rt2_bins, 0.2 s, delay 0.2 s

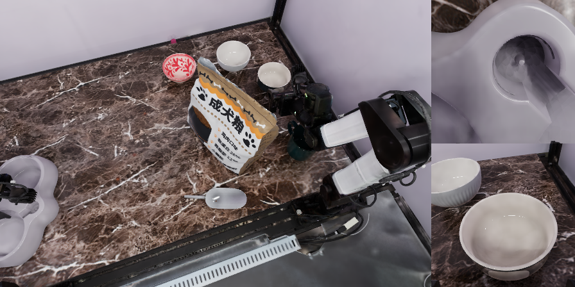R 360 -415 81, 92 -3 -39, -7 -99 -9, 93. L 271 424 54, -4 -9 -100, -96 29 1, 66. Camera -72 -34 790, 41 -15 -90, -32 -95 1

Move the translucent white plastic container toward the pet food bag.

0 128 128 128 128 128 128 0 127 128 127 128 129 128 75
